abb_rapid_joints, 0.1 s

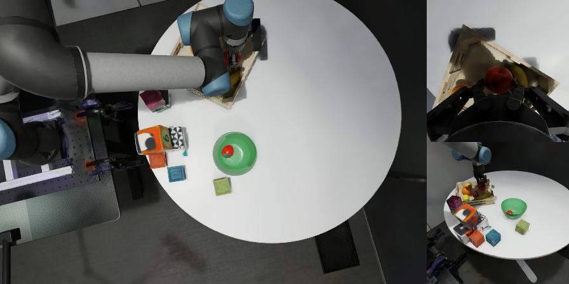R joints -178 -46 81 -125 -90 12, 712 158 82, 0 0 -100, -18 -98 0, 65. Camera 562 -201 990, 2 8 -100, 97 -22 0
MoveAbsJ [-178.1,-46.0,80.9,-124.8,-90.0,12.3], vmax, fine, tool0;
g_MoveTo 64.6;

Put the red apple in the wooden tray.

MoveAbsJ [-178.0,-44.8,81.6,-126.3,-90.0,12.3], vmax, fine, tool0;
g_MoveTo 24.8;
